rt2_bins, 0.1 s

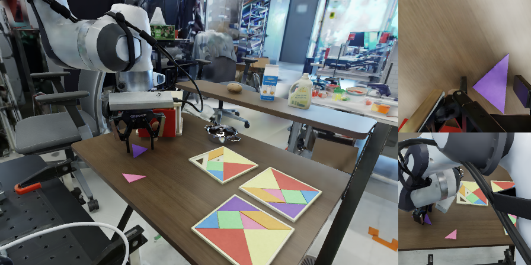R 535 160 12, 0 0 -100, -90 45 0, 61. Camera 249 -348 318, 65 64 -41, 71 -70 4

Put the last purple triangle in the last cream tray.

0 128 128 128 128 127 129 92
